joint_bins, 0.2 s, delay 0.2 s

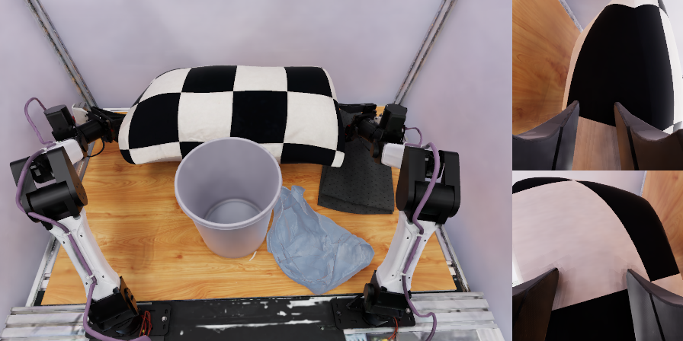R joints -11 116 70 29 -39 95, 543 -272 170, 84 48 -23, -34 14 -93, 65. L joints 23 127 89 13 56 -66, 553 370 150, 79 -57 -24, 17 -17 97, 32. Camera -147 0 868, 57 -2 -82, -3 -100 1

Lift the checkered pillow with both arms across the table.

123 113 108 135 137 128 185 120 138 144 125 126 126 94
